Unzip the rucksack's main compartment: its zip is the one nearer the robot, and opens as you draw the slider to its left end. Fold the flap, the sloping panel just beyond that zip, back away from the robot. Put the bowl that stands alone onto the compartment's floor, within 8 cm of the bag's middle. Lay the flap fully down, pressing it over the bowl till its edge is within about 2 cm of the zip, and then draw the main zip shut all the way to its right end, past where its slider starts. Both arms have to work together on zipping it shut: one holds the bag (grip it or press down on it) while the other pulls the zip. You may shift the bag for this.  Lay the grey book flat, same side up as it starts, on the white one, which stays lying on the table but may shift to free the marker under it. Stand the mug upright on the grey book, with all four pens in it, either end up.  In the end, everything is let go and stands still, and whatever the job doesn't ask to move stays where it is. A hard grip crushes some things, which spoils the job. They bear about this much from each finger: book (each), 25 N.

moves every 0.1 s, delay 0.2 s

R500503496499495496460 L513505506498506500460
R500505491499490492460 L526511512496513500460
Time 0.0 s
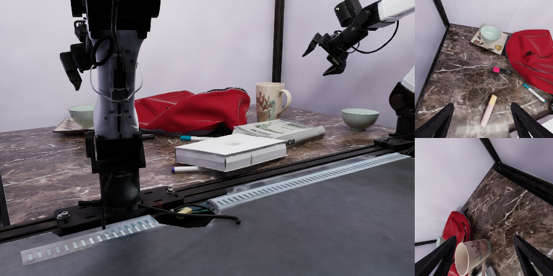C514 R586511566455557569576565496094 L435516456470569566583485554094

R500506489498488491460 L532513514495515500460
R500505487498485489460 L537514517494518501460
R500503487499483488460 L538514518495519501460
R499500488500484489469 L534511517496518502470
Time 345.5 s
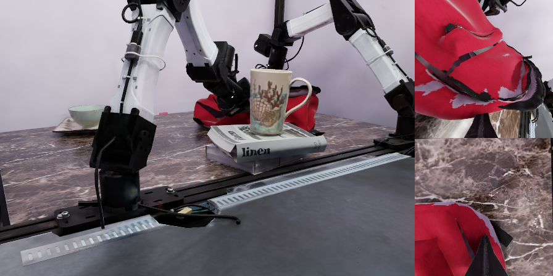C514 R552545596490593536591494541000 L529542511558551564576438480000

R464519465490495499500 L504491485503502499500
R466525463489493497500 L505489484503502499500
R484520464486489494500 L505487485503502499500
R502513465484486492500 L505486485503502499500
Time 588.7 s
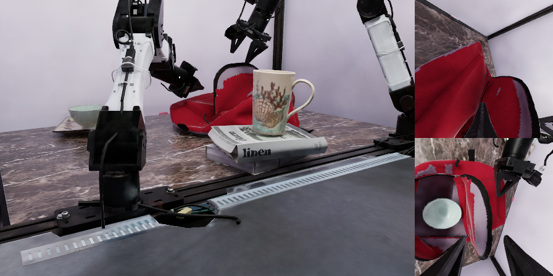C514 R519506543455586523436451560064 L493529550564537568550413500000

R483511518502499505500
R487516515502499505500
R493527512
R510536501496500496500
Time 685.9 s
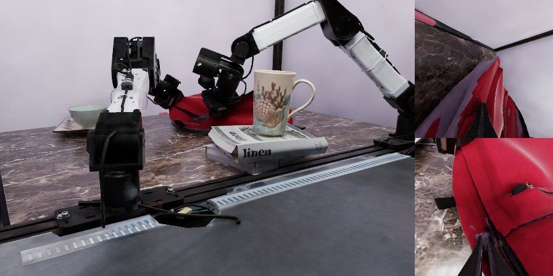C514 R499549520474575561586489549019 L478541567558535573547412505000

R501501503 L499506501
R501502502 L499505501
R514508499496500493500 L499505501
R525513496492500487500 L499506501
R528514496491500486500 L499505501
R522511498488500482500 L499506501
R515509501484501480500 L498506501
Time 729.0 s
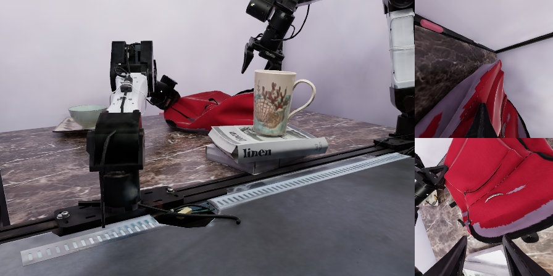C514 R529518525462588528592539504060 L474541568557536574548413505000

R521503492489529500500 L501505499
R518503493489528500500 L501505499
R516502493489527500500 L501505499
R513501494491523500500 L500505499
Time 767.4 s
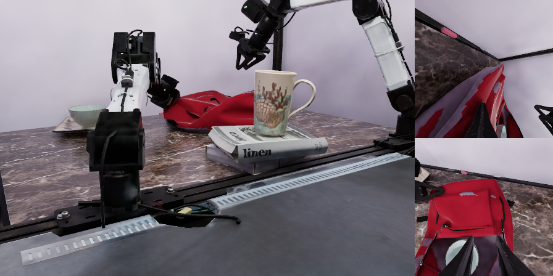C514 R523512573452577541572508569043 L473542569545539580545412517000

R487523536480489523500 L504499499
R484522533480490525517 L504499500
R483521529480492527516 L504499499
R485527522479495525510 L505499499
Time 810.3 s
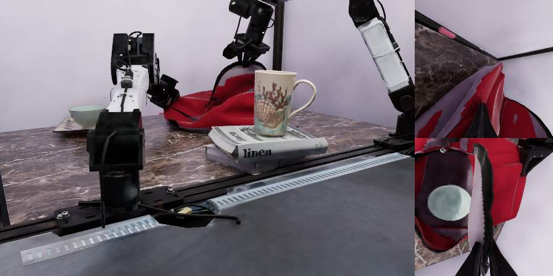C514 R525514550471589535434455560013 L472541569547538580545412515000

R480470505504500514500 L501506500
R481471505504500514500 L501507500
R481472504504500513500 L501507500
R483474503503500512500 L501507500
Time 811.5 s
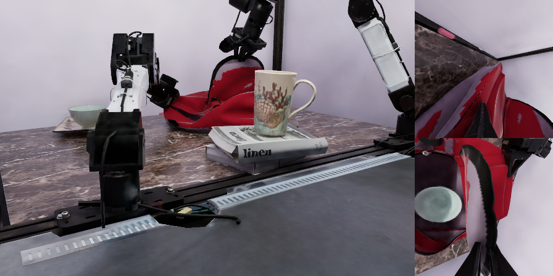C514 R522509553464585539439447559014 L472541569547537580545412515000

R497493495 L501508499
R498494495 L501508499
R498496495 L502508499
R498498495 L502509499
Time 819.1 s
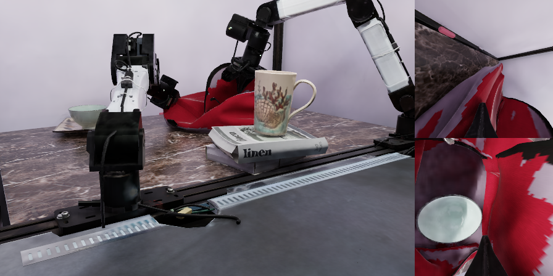C514 R524533547471592527431460560000 L473541569547537580545412515000

R509508501498504500500 L501505500
R509508501498504500500 L501505500
R508505502498504501500 L501505500
R506501503498504501500 L501505500
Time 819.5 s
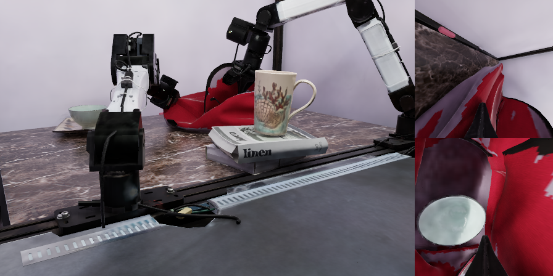C514 R525536546473592526430462560000 L473541569547537580545412515000

R505498503499504502500 L501505500
R505497503499504502500 L500505500
R505498503499504502500 L501505500
R505498503499504502500 L501505500
R504499502499503501500 L501505500
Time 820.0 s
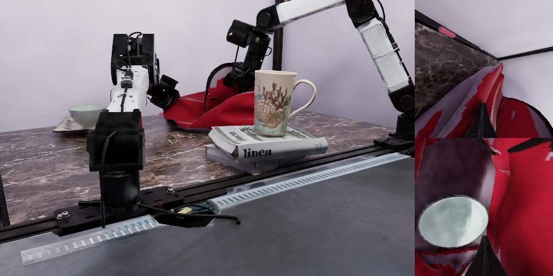C514 R525536546473592526431462561000 L473541569547537580545412515000

R503499502 L501505500
R502501503 L501505500
R502502502 L500505500
R501501501 L501505500
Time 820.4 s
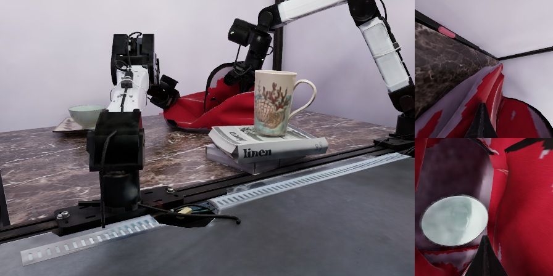C514 R526536546472592526432462563000 L473541569547537580545412515000

L501505500
L501505500
L500505500
R493505502501499503500 L501505500
R486510506503500507500 L501505500
R487517505503499506500 L500505500
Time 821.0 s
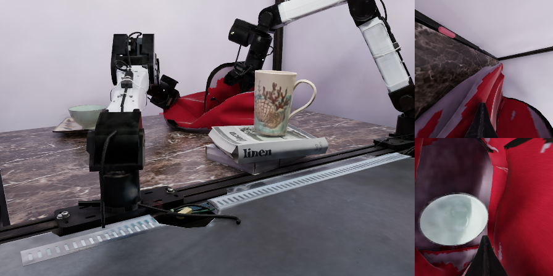C514 R526536547472592526433462563000 L473542569547537580545412515000

R489521505503500505500 L501505500
R491520504503499504500 L501505500
R492520504502499503500 L500505500
R494517504 L500505500
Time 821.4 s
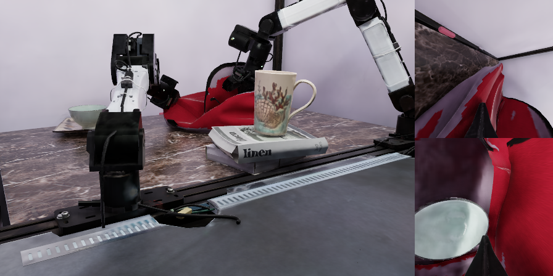C514 R524541547468591528434458562000 L473542569547537580545412515000

R493512506503499502500 L501505500
R494511508504499502500 L501505500
R495511510504499501500 L500505500
R496510511505499501500 L501505500
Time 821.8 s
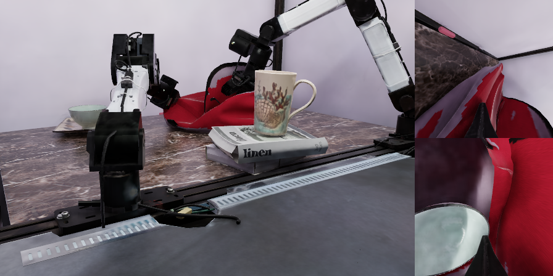C514 R523544548465589529436455562000 L473542569547537580545412515000

R496509512505499501500 L501505500
R498512510505499500500 L501505500
R499512510504499500500 L501505500
R500512510504499499500 L501505500
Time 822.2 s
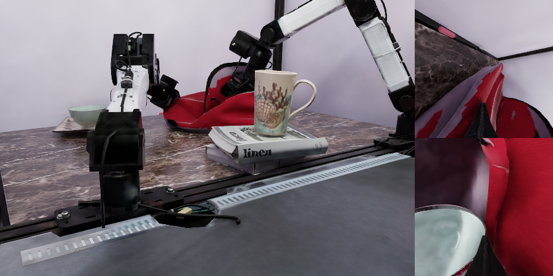C514 R522544550463587531438451561000 L473542569547537580545412515000

R501511509504499498500 L500505500
R501510507503499498500 L501505500
R501510505503499498500 L501505500
R501510505503499497500 L500505500
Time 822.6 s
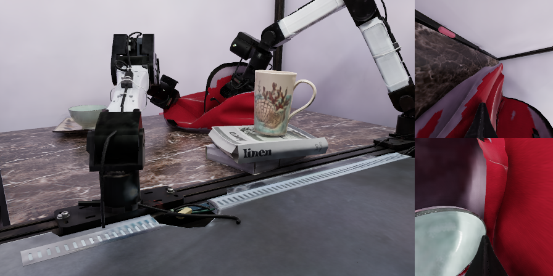C514 R521545551461586532438450561000 L473542569547537580545412515000

R502510505503499497500 L500505500
R502509505502499497500 L501505500
R502509504502500497500 L500505500
R502509504501500497500 L501505500
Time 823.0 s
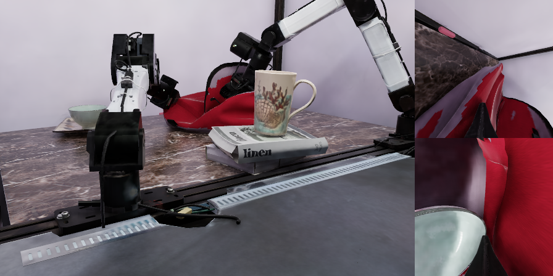C514 R521545551461586533438449560000 L473542569547537580545412515000

R502509502 L501505500
R502509500 L501505500
R503507498 L500505500
R503506496 L500505500
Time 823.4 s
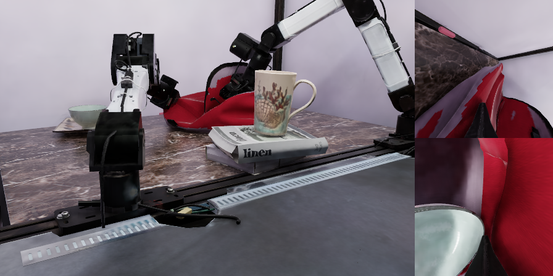C514 R521546553461585536438447558000 L473542569547537580545412515000

R503504495 L500505500
R503503495 L501505500
R502502495 L500505500
R502501496 L500505500
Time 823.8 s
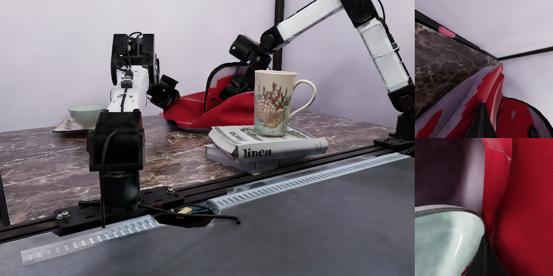C514 R521547553462585536438448558000 L473542569547537580545412515000

R500500497 L500505500
R499499498 L501505500
R496496500 L501505500
R494492502502500504500 L501505500
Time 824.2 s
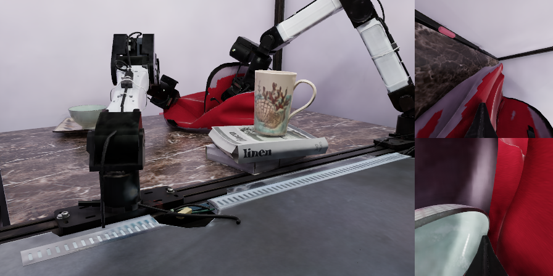C514 R524549552466588533435453560000 L473542569547537580545412515000

R493491503502500504500 L500505500
R493492503502500504500 L500505500
R496492502501500502500 L500505500
R499493500499500501500 L501505500
R499494500 L500505500
R499493501 L501505500
R498492501 L501505500
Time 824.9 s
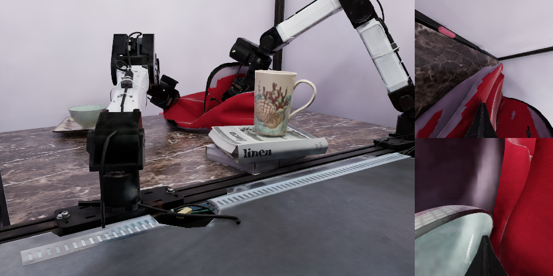C514 R523549552466588532435453560000 L473542569547537580545412515000

R497491501 L500505500
R497492501 L500505500
R500496501 L501505500
R502500499 L500505500
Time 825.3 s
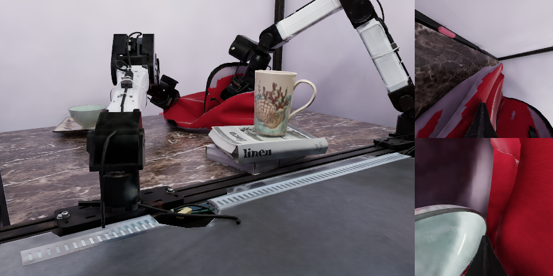C514 R521546552464587533436451559000 L473542569547537580545412515000

R503503499499500497500 L500505500
R503503499 L500505500
R502503499 L500505500
R502503499 L501505500
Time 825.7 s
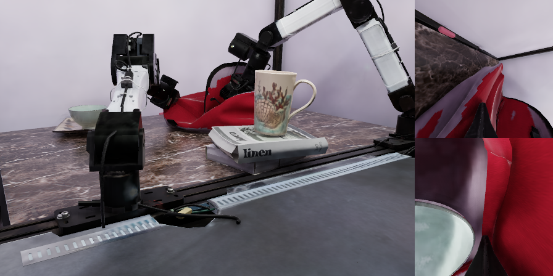C514 R522546552464587533436452559000 L473542569547537580545412515000

R502503499 L501505500
R502502500 L500505500
L500505500
L500505500
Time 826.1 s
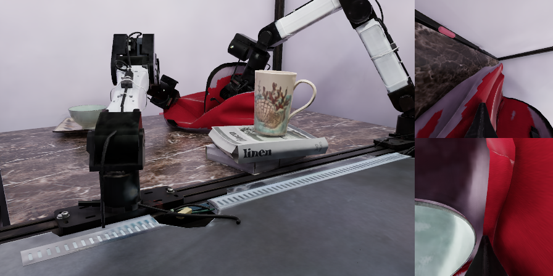C514 R522546552466588532435453560000 L473542569547537580545412515000

L500505500
L501505500
L500505500
R507497492493503498500 L500505500
R514495484486506496500 L500505500
R516492478482508496500 L500505500
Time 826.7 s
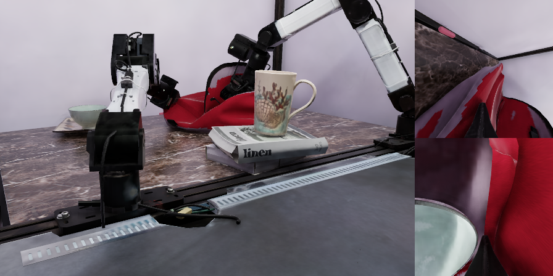C514 R522546552466589531435454560000 L473542569547537580545412515000

R516492475480509497500 L500505500
R515494475481509497500 L501505500
R513495477482508498500 L500505500
R507498483487506500500 L500505500
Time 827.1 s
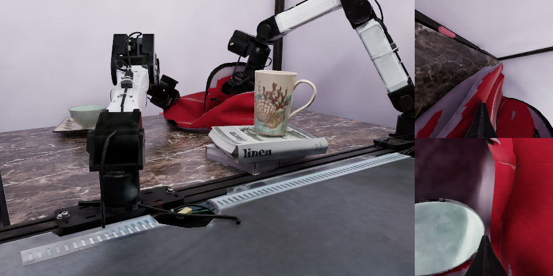C514 R525544547471594520437465569000 L473542569547537580545412515000

R503502488491504501500 L500505500
R501507492495502501500 L501505500
R501511494496501500500 L500505500
R501515494497501499500 L501505500
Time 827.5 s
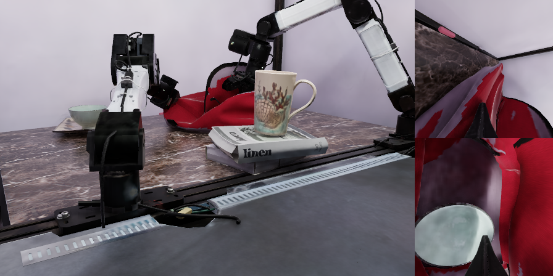C514 R526543543472595514439471574000 L473542569547537580545412515000

R502519494496500499500 L501505500
R502518494497501499500 L500505500
R504519495496501499500 L500505500
R503517494497501499500 L500505500
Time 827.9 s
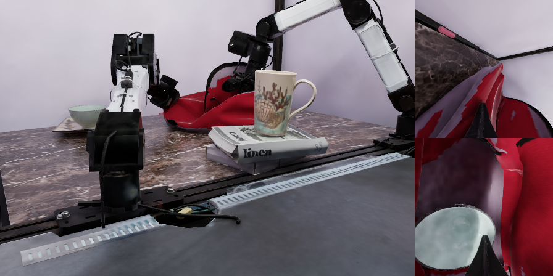C514 R526545543473595513439473574000 L473542569547537580545412515000

R503517495497501499500 L500505500
R503518494496501498500 L500505500
R504519495496501498500 L500505500
R505518495496501498500 L500505500
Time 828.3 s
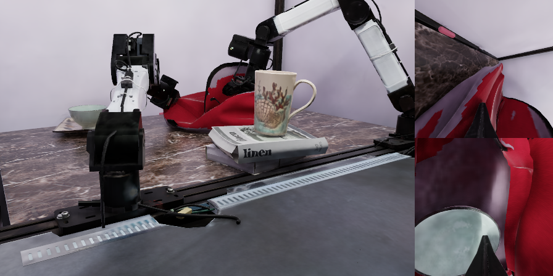C514 R527548543474596512438474574000 L473542569547537580545412515000

R504514494497501499500 L500505500
R503511494 L500505500
R503510495 L500505500
R502509496 L500505500
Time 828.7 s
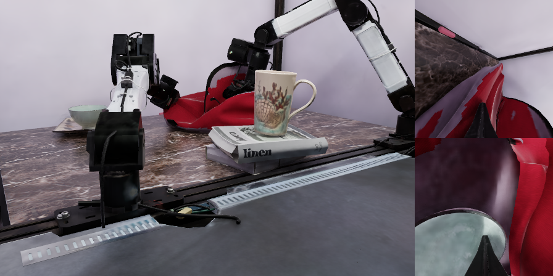C514 R527550543475596511438475574000 L473542569547537580545412515000

R503509495 L500505500
R503509495 L500505500
R503507495 L501505500
R501503498 L500505500
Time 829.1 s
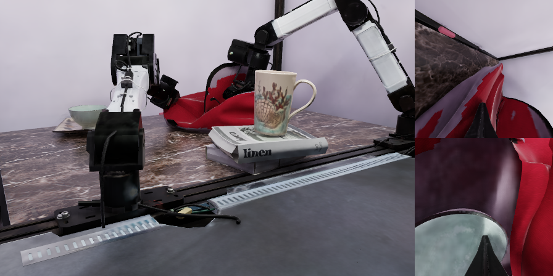C514 R528551542476596511438476575000 L473542569547537580545412515000

L500505500
L501505500
L500505500
L500505500
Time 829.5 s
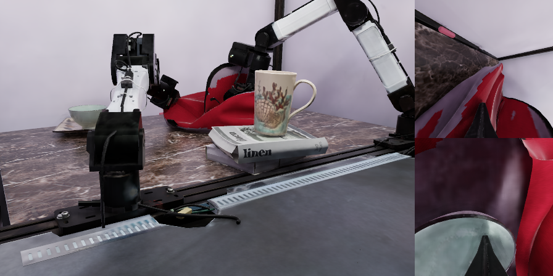C514 R528552542475596509438477575000 L473542569547537580545412515000

L500505500
R495498504502500502500 L500505500
R491497508504500504500 L500505500
R490497509505500505500 L501505500
R492497509505500505500 L500505500
R494498509505500504500 L500505500
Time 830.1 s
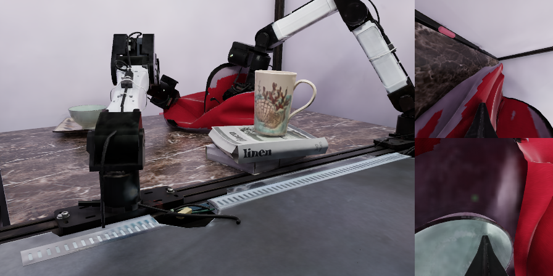C514 R526552542473596511439474575000 L473542569547537580545412515000

R494496510505500504500 L500505500
R493494511506501505500 L500505500
R493493513507501506500 L500505500
R493492513508501506500 L500505500
